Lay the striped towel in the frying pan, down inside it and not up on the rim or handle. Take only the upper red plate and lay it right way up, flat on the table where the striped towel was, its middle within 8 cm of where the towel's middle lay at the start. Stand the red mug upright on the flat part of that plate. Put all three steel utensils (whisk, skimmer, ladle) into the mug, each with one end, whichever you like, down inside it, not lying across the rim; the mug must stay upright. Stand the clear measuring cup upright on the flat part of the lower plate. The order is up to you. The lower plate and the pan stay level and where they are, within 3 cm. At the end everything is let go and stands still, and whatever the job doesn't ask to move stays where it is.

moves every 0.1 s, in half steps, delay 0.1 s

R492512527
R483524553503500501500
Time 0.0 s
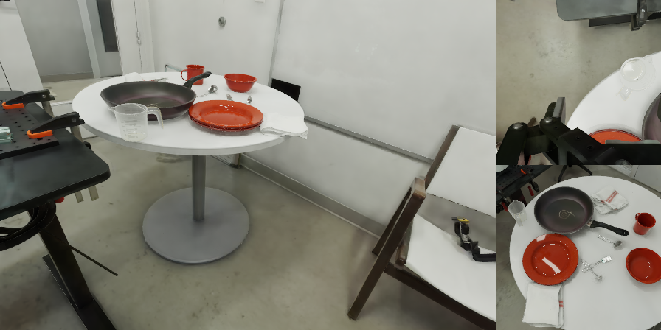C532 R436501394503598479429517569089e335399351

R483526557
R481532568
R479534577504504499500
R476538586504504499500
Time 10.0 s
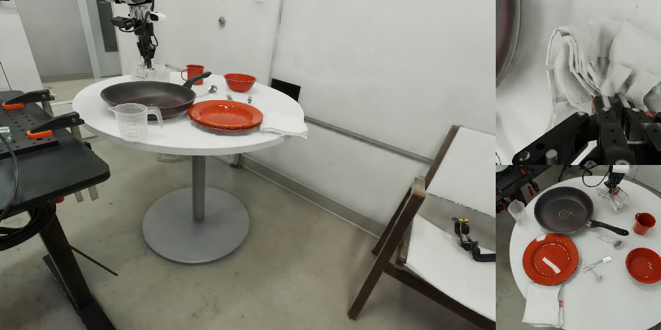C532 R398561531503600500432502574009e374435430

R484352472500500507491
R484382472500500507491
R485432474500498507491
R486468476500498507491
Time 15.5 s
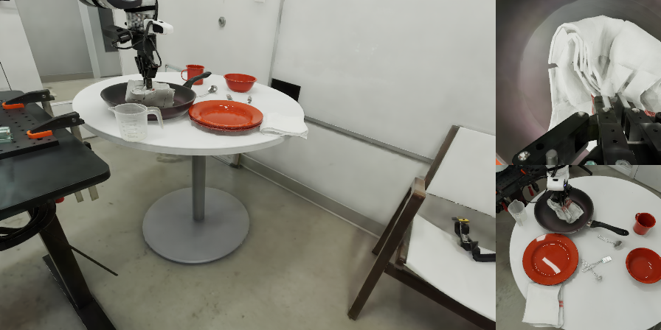C532 R419567466499600500433499574009e380414404

R511512509
R511508509
R511506509
R511506509
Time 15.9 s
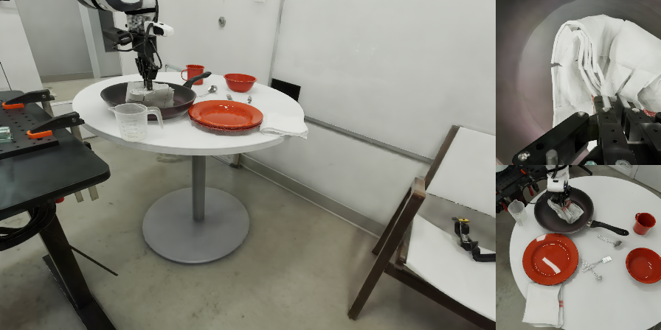C532 R419568467499600500433499574009e381414405

R508506509
R504506507
R501504502
hold
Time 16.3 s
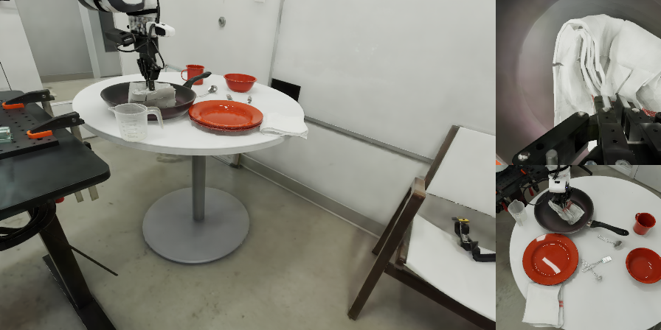C532 R421569468500600500432500573009e381415406

hold
hold
hold
hold
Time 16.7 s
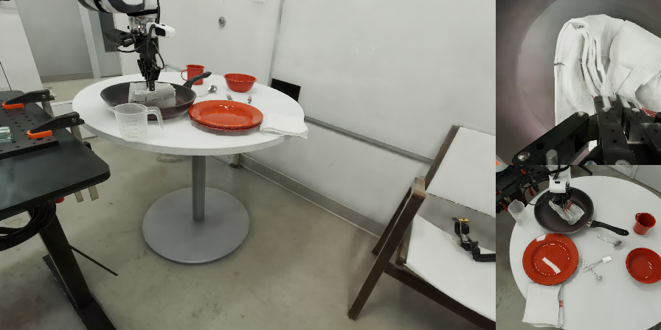C532 R421569468500600500432500574009e381415406

R499498498500500500540
R499498498500500500540
R499498498500500500540
R499496498500500500540
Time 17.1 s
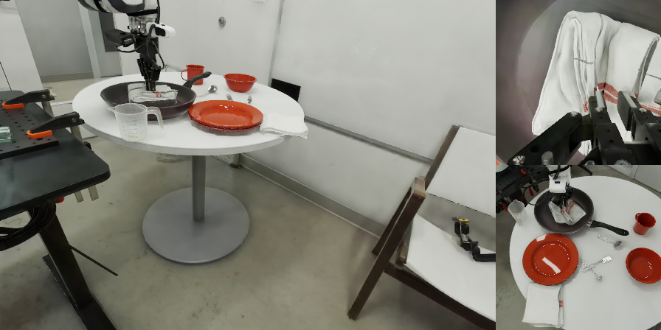C532 R421569468500600500432500574024e381415406

R499462498500500500540
R501428497500500500540
R529404478507510503505
R556390458512520507500
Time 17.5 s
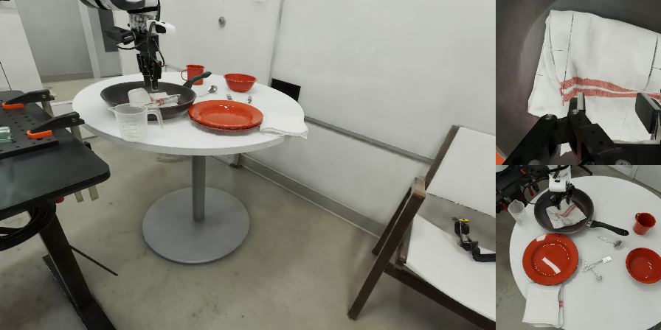C532 R422566468501600500433500574058e380414404

R571418438516526509488
R575450428517526510495
R567480431517524510500
R542494452514516510500
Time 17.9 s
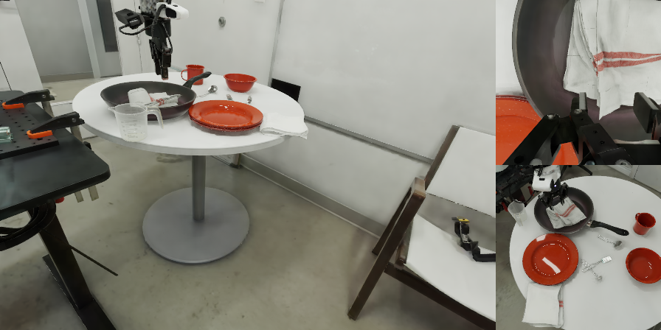C532 R434555461499600507445494583050e379409396

R543498459514516507500
R549500462517518508500
R561502459519522507500
R554502466517516503500
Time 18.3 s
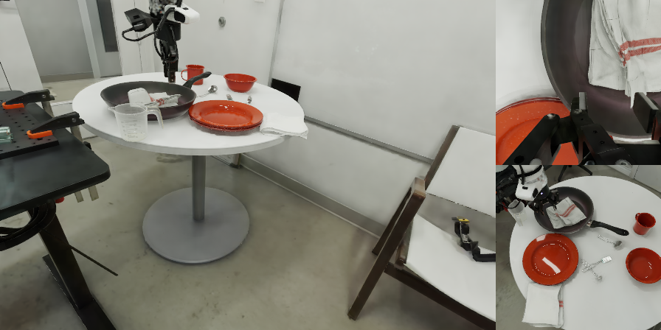C532 R442555453495599513455486589050e382409392

R563504468517516503500
R568506471518518505500
R577506467521522505500
R565508475517516503500
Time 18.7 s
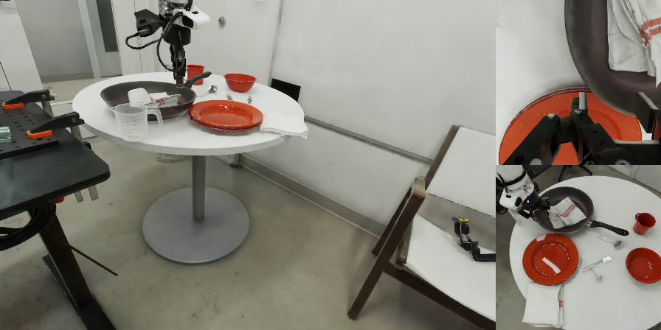C532 R451555446495598520466479592050e386409388

R566510473517516503500
R568510471518518505500
R575508469519520507500
R563508475516514506500
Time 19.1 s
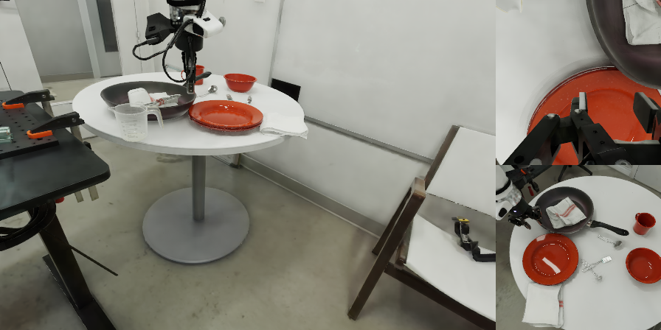C532 R461556439496596527478473594050e391411386

R566512473515512504500
R569516473515510504500
R575520469515510504500
R562516478512508504500
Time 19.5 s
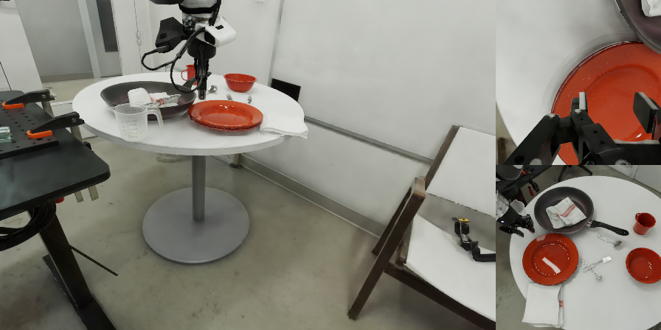C532 R471557433496595531486469594050e396414383

R563522475511504502500
R559524477511502502500
R559524477508500502500
R555522478508500502500
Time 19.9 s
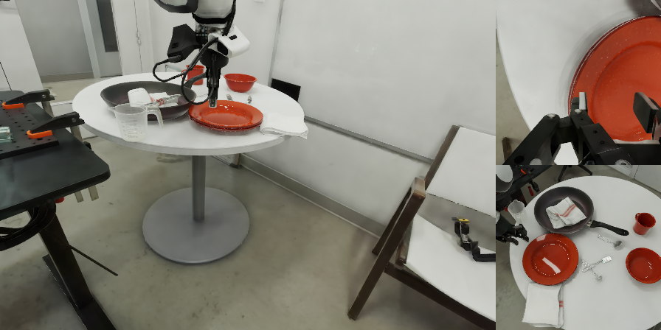C532 R480560428497594534491466594050e402418381

R548520482507498500500
R540516488507498500500
R532514490507496500500
R526512492506496501500
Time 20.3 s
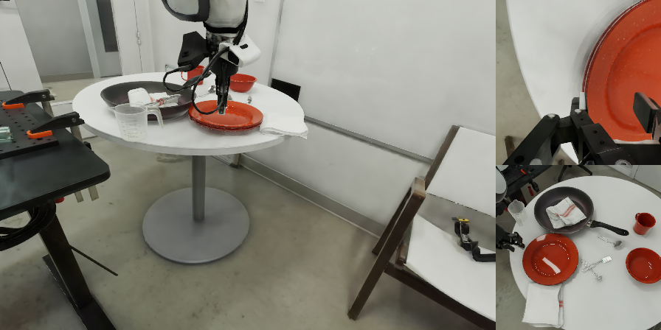C532 R486563424497594535492465593050e406422379

R523510492506496501500
R523508492504496499500
R523508492504496499500
R520508491504496499500
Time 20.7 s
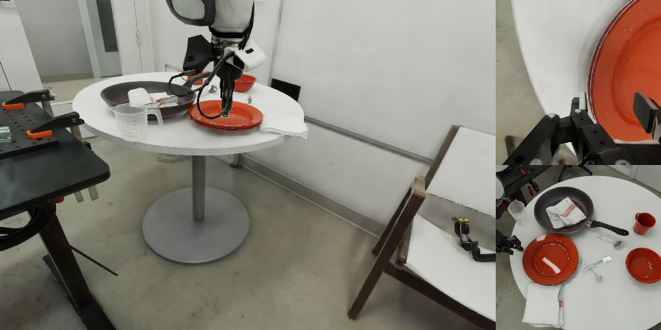C532 R489564423497593535492464593050e408424379

R516506492504494499500
R511506495504494499500
R508504497504494499500
R506502498
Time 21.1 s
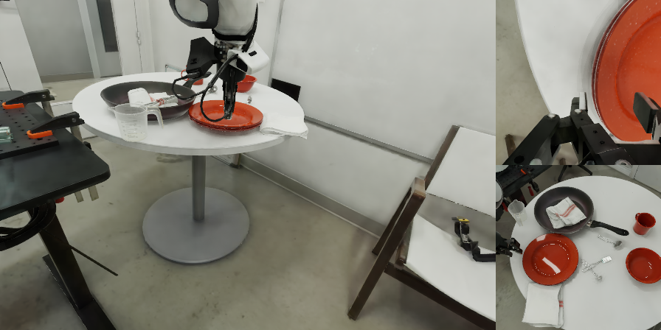C532 R491565422497593536492464593050e409425379

R504500499
R503500498
R503500498
hold
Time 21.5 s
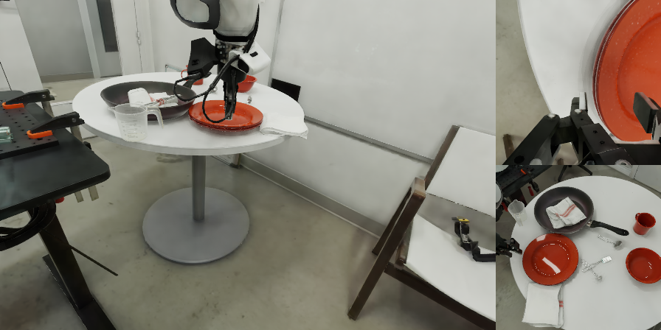C532 R491565422496593536491464593050e409425379

R501500504
R500500507
R500500507
R501498504
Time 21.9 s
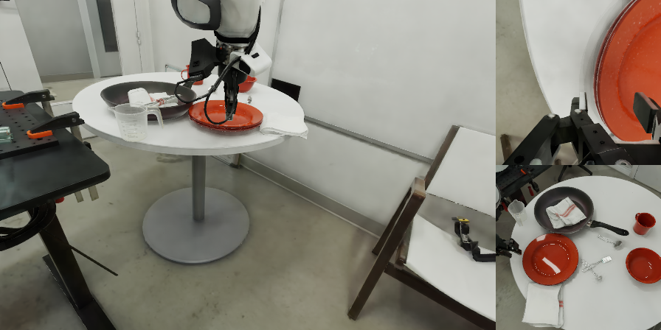C532 R491565422496593537490463592050e410426378

hold
hold
hold
hold
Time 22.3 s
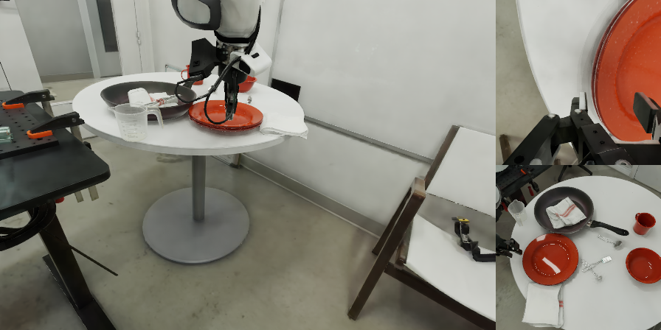C532 R491565422496593537490462592050e410426378

R498520508500500500493
R498540518500500500493
R499560527498500501495
R504568531
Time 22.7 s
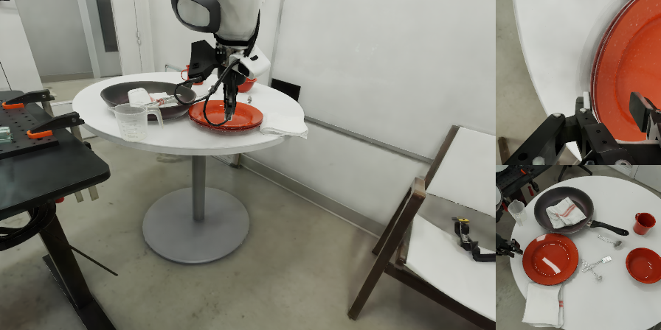C532 R490567423495592538490462592043e411427378

R509566528
R512550521497502495500
R512540518497502495500
R511532517497502495500
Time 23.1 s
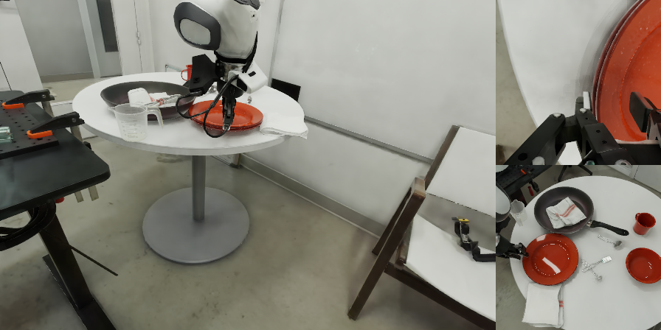C532 R490576427493592538490461592043e415433380

R510528515497502495500
R509522510497502495500
R508522509497502495500
R508522509
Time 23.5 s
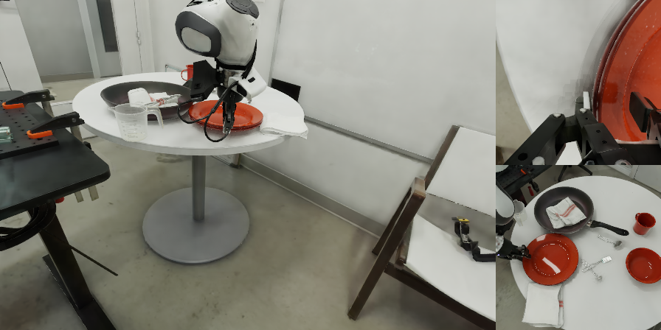C532 R490579428493592538490462592043e416435381

R508520509
R507520510
R506520508
R507516507
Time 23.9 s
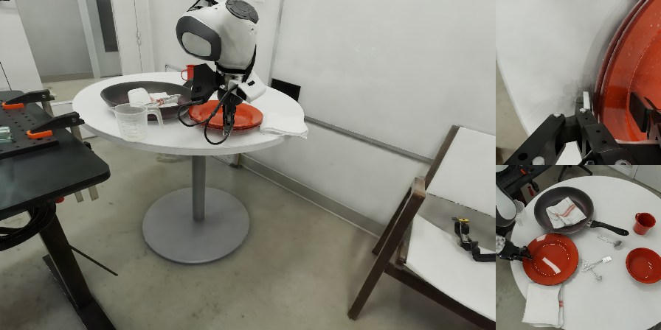C532 R490581429494592538491461592043e417437381

R506512506
R508508504
R507506503
R507506503
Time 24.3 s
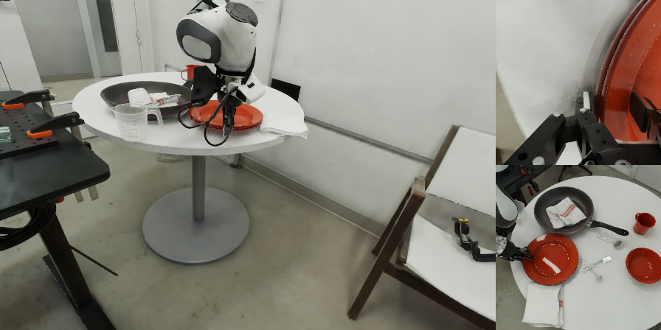C532 R490583430494592538491461592043e418438381

R507506503
R504506502498500497460
R501504502498500497460
R502502499499500498460
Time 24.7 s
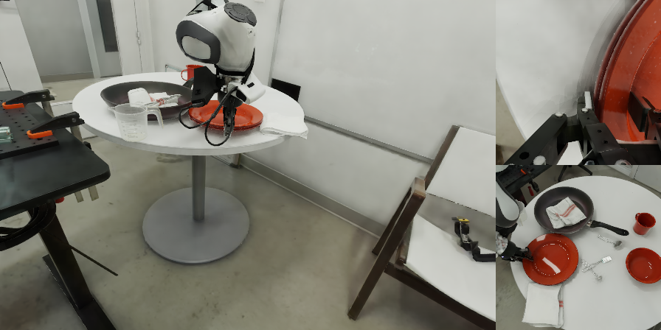C532 R491583430495593537490462592036e418438382

R499502496499500498468
R499502496499500498468
R499502496499500498468
R499502496
R499502496
R499502496
R499502496
R499502496
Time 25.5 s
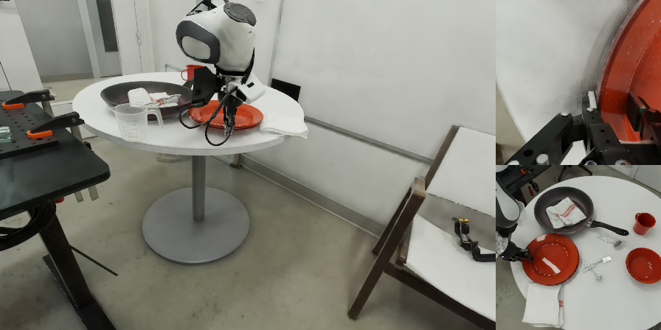C532 R491583431496593538490462592032e418438382

R499502496
R499502496
R498502497
R498502497
R497502495
R497502495
R497502495
R497502495
R497502495
R497502495
R497502495
R497502495
R499484488
R501468480
R501454473504500502490
R499444469509500503490
R495446475526498507490
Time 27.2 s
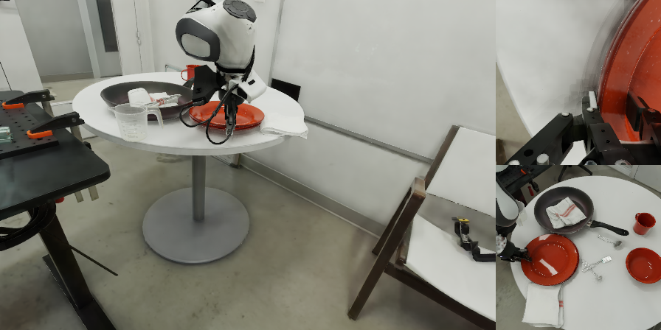C532 R492581429498593537490463592031e417437381

R490450482540498509470
R488456489552496513471
R491458494558496511474
R497460499563496511476
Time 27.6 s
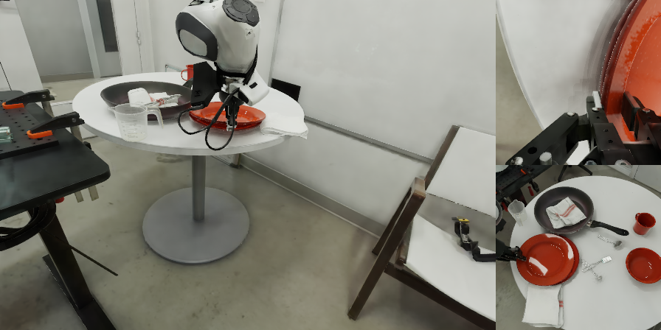C532 R493576425497586552492448585023e418436372

R503464508564496510479
R511464512565496507481
R516464513565496507484
R523462513565498507486
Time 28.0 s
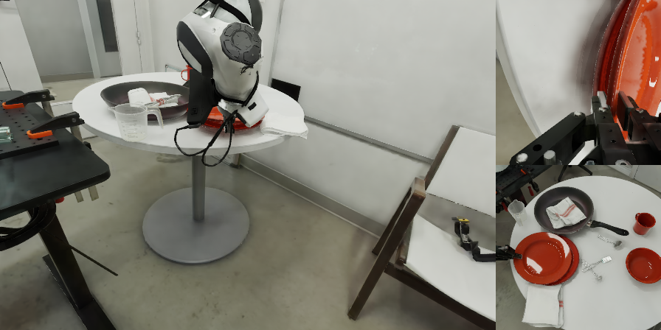C532 R491573424493568573494427568013e420440358

R528460510565498507489
R537450501554498505491
R545438491543500503494
R544424494536498500495
